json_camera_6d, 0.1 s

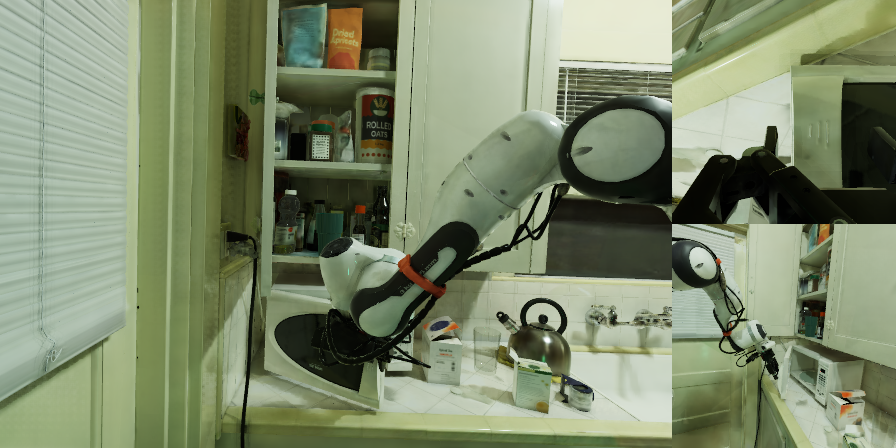R 79 338 788, 23 86 46, -87 -3 50, 70. Camera 511, 4 -100 -4
{"arm": {"position": [0.079, 0.338, 0.788], "rotation": [-0.445, 0.510, -0.736, -0.866, -0.035, 0.499], "gripper": 0.070}}

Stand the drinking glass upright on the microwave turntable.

{"arm": {"position": [0.081, 0.324, 0.781], "rotation": [-0.393, 0.516, -0.761, -0.900, -0.046, 0.434], "gripper": 0.088}}
